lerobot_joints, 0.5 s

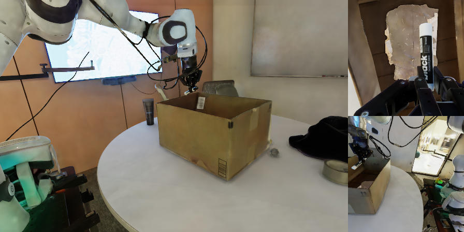R joints 25 36 -24 -72 20 115 92, 764 131 329, 17 8 -98, 99 -3 17, 17. Camera 231 -545 462, 50 81 -30, 84 -54 -6
{"j1.pos": 25.4, "j2.pos": 36.4, "j3.pos": -24.0, "j4.pos": -71.8, "j5.pos": 20.0, "j6.pos": 115.5, "j7.pos": 91.6, "grip.pos": 19}

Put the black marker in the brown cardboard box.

{"j1.pos": 18.5, "j2.pos": 57.6, "j3.pos": -18.1, "j4.pos": -55.9, "j5.pos": 24.0, "j6.pos": 115.3, "j7.pos": 88.5, "grip.pos": 0}
